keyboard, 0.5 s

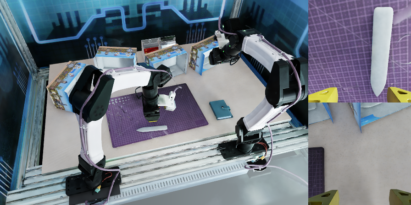R 282 656 869, -13 82 56, 97 0 23, 43. L -17 773 658, 2 99 10, 11 10 -99, 44. Camera 856, 0 73 68, 100 1 0

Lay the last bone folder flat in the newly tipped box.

L> d1 x1
